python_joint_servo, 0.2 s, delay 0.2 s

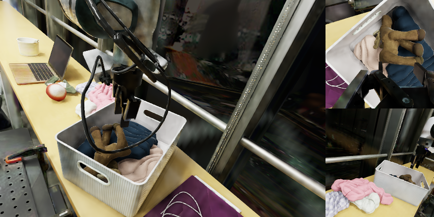R joints 0 6 -2 -127 1 133 7, 535 -14 229, -2 0 -100, 16 99 0, 64. Camera 302 -410 540, 61 63 -48, 78 -59 22
arm.servo_j([0.005, 0.107, -0.035, -2.221, 0.011, 2.320, 0.117])
arm.gripper.move(0.064)

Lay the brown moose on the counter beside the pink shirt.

arm.servo_j([0.011, 0.241, -0.042, -2.287, 0.018, 2.532, 0.234])
